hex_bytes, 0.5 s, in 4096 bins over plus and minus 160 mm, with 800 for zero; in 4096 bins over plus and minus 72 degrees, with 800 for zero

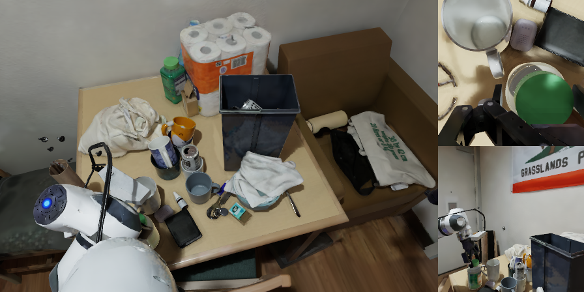R -233 770 275, 16 95 26, 84 1 -55, 78. Camera 919, 0 82 57, 100 0 0

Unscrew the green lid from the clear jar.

8037FC7EA80EB987E21C2
